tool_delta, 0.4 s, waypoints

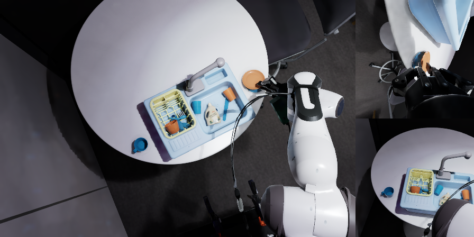R 367 1099 334, -50 75 44, -55 -67 51, 23. Camera 1145, 0 99 17, 100 0 0

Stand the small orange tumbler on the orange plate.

R501502456531498494520
